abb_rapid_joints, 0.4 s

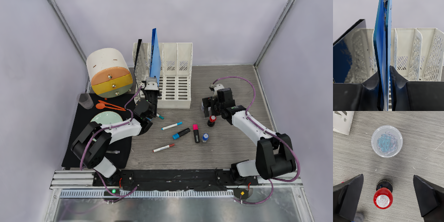R joints 14 79 48 -15 0 0, 344 -216 94, 67 17 -73, 25 -97 0, 84. L joints -41 91 47 67 -37 14, 408 92 291, 96 -5 29, -5 -100 0, 7. Camera -160 8 963, 50 3 -87, 0 -100 -3
T_ROB_R: MoveAbsJ [13.9,79.5,47.7,-14.7,0.2,0.3], vmax, fine, tool0;
T_ROB_R: g_MoveTo 83.7;
T_ROB_L: MoveAbsJ [-41.4,91.4,46.8,66.5,-36.6,13.5], vmax, fine, tool0;
T_ROB_L: g_MoveTo 7.1;

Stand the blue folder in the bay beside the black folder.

T_ROB_R: g_MoveTo 84.6;
T_ROB_L: MoveAbsJ [-37.8,92.8,53.9,46.3,-33.9,4.8], vmax, fine, tool0;
T_ROB_L: g_MoveTo 0.0;
